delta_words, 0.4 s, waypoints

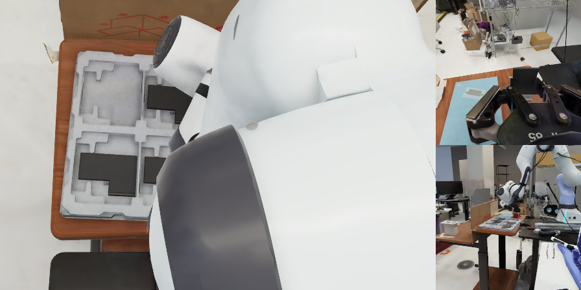R 327 737 335, 86 49 -12, -14 0 -99, 43. Camera 851, 15 91 40, 99 -16 0

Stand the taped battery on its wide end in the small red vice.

R down 3 away 3 tipaway 0 close 40
